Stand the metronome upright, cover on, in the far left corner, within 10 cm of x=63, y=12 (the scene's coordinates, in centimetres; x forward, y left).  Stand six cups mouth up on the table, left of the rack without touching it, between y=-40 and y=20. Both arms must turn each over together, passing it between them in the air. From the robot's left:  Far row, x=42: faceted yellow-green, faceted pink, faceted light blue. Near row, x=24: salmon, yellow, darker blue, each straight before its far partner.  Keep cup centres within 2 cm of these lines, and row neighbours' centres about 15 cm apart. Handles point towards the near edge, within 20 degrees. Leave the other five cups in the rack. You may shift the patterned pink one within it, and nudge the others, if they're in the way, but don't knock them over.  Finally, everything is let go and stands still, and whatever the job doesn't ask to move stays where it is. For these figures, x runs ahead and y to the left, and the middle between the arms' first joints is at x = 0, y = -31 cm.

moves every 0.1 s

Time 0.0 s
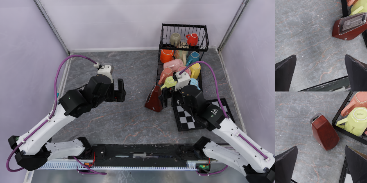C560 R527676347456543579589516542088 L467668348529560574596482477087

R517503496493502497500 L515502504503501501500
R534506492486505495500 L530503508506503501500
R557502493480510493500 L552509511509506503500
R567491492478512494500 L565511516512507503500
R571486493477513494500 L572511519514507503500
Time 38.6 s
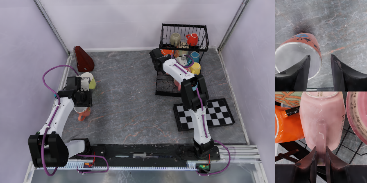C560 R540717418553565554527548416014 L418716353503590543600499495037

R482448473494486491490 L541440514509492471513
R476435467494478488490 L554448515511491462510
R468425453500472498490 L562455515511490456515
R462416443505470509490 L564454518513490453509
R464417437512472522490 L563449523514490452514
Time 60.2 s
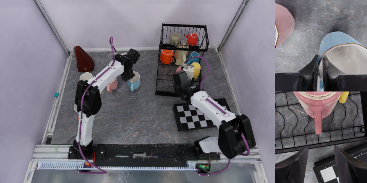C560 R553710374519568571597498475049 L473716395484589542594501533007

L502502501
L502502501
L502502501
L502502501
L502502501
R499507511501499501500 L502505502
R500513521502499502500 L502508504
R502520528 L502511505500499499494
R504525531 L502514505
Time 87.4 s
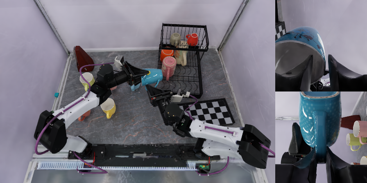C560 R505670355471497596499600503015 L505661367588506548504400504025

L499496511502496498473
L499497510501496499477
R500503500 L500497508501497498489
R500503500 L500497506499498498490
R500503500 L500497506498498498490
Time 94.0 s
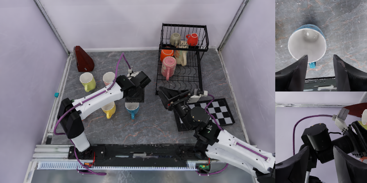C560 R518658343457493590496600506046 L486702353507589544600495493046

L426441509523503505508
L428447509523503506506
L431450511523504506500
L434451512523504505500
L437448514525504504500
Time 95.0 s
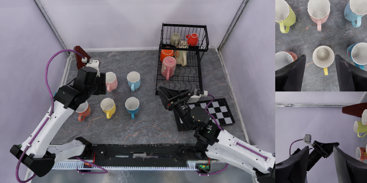C560 R518658343457493590496600506046 L445674359507564577600500491053

L506498507502503500500
L505498507
L505498507
L504498506
L503498504
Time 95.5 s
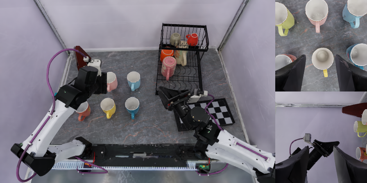C560 R518658343457493590496600506046 L446674360508563577599501489053

L501498502
L501498500
L500498500
hold
hold
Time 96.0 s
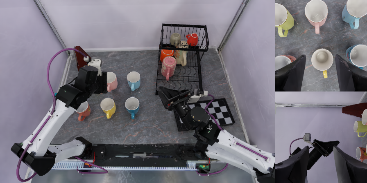C560 R518658343457493590496600506046 L446674361508563577599501489053

hold
hold
hold
hold
hold
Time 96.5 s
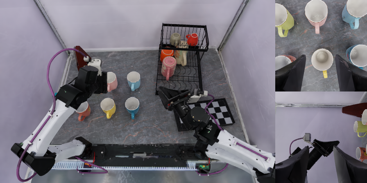C560 R518658343457493590496600506046 L446674361508563577599501489053

hold
hold
hold
hold
hold
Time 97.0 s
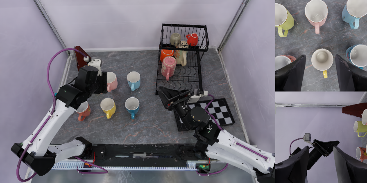C560 R518658343457493590496600506046 L446674361508563577599501489053

done
